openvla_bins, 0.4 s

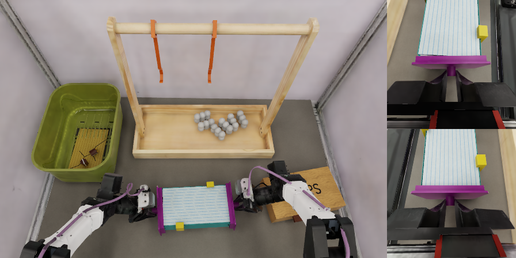R 153 270 974, -86 31 40, -5 -84 54, 22. L -140 289 967, 86 20 47, 11 82 -56, 22. Camera 1050, 1 -50 -86

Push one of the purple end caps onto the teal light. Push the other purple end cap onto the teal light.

128 128 128 128 128 128 0 128 128 128 128 128 128 0
